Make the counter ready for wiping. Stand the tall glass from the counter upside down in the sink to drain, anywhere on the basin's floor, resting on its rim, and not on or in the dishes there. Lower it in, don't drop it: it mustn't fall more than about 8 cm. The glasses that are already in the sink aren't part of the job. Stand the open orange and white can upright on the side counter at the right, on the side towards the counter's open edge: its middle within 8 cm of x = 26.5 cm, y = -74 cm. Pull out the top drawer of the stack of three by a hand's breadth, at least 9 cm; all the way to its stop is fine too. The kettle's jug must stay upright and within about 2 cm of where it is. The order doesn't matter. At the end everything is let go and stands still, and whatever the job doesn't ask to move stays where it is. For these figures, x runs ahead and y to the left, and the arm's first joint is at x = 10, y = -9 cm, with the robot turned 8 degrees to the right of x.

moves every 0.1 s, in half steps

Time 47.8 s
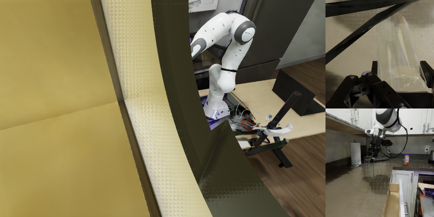C545 R483682437483593469588500452065e600572477

R530492325496490502490
R528494324496490502490
R523498321496488499490
R519500316496488499490
R516504314497486498490
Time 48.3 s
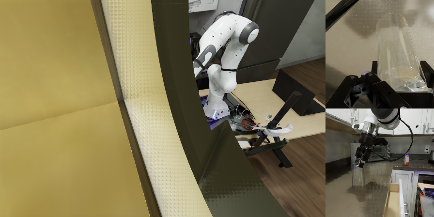C545 R491681408484593467591501460065e599573473

R513506314497486498490
R513508314498484499490
R513510314498484499490
R513510311498484499490
R514510310498486499490
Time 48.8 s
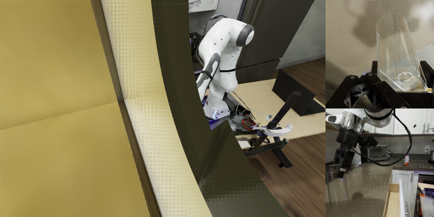C545 R499681372488593465596501472065e588575465

R513510307498486496490
R513510304498486496490
R514512303498484496490
R514514303498484496490
R517516305501484496490
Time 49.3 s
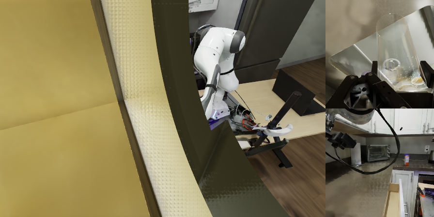C545 R505681338491592462598502483065e574581453

R518516310502484494490
R516516316502486494490
R508516351503488495490
R499518386503492495490
R489518433505496496490
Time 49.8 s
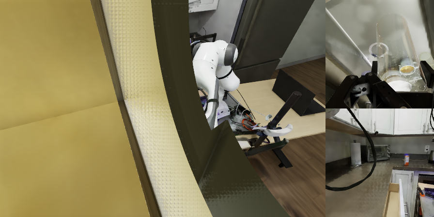C545 R511682311496592461600500492065e565592439

R486516464
R487512484
R490510493506502499490
R495508497506502499490
R497510498506502499490
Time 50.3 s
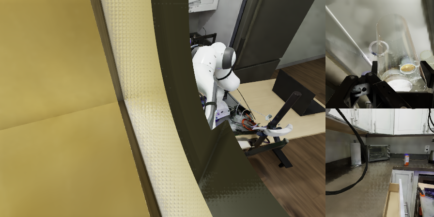C545 R509683308497592461600500492065e563595437

R498510496
R501508496
R499506497
hold
hold
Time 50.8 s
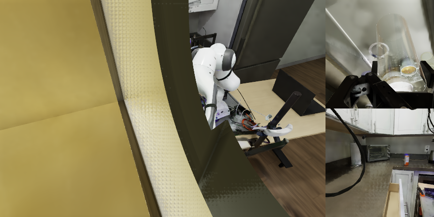C545 R509684308497593463600499491065e562597435

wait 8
R501510503
R501524503
R501558503
R499592502
R497622498
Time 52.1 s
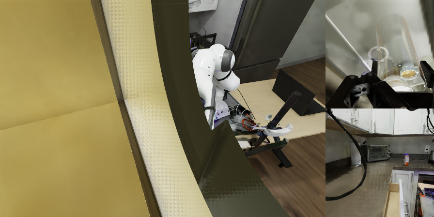C545 R509691309498593464600499492065e561598434

R494638494
R496644492
R497644491495500504490
R498638489495500504490
R496634488495500504490
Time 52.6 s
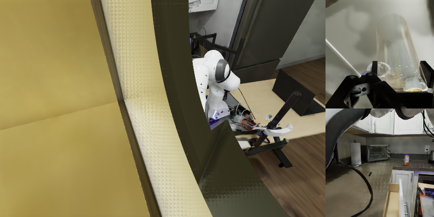C545 R509717309499594465600498491065e556608428

R496622488495500504490
R493612488495500504490
R491592484495500504490
R491576482494500506490
R491558482492500504490
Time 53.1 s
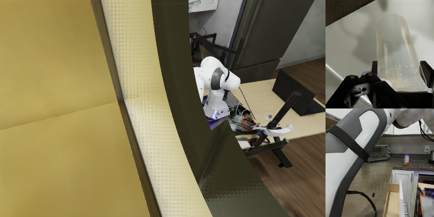C545 R509736310499594465600498491065e553618424

R491546482492500504490
R491540484495500504490
R491536484495498504490
R491530484495498504490
R493528488495498504490
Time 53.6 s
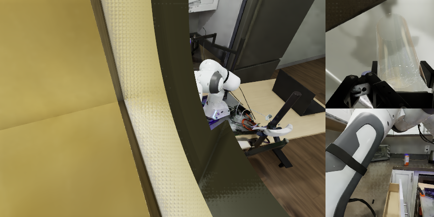C545 R509740309498593464600498491065e552621422

R497528491495498504490
R497528493
R499526494498498503523
R499526497498498503523
R499526497498498503523
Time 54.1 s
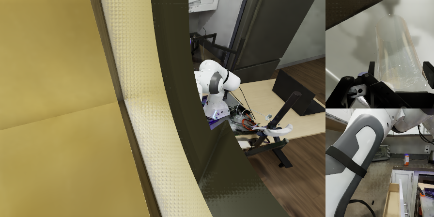C545 R508741308498593464600499491077e551622422

R498522496498498503515
R498512496498498503505
hold
R497484501
R499472502
